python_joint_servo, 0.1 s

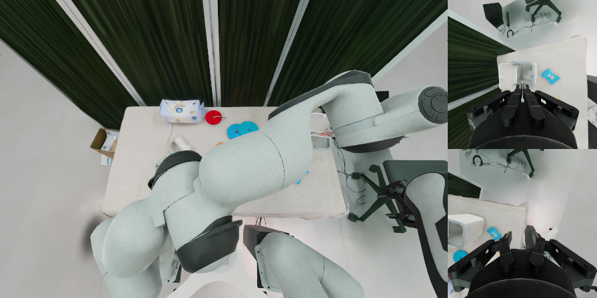R joints -29 -40 -25 -151 -17 113 -10, 189 -545 300, 0 0 -100, -98 -22 0, 50. L joints -49 36 -17 -67 26 116 -19, 436 -416 332, 32 -13 -94, -94 8 -33, 2. Camera 129 -9 889, 36 2 -93, 5 -100 0
right.servo_j([-0.514, -0.700, -0.438, -2.638, -0.303, 1.970, -0.170])
right.gripper.move(0.050)
left.servo_j([-0.847, 0.631, -0.303, -1.176, 0.454, 2.028, -0.335])
left.gripper.move(0.002)

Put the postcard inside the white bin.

left.servo_j([-0.844, 0.648, -0.299, -1.185, 0.458, 2.053, -0.337])
left.gripper.move(0.000)
